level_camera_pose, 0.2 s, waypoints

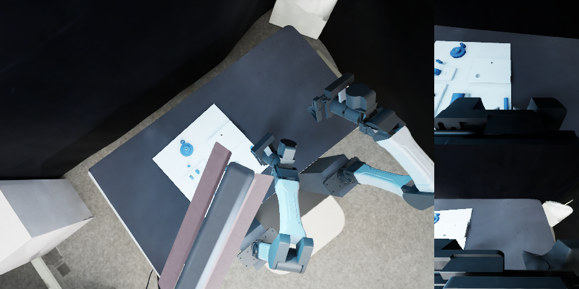R 371 843 266, -44 67 59, 80 0 60, 74. L 176 1005 108, -48 70 53, 72 -3 69, 32. Camera 1075, 0 99 13, 100 0 0
R593711317456567559580500560074 L544751277452570553572497569032

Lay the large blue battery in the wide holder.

R593711316456568559580500560074 L544757277451570553571497570031
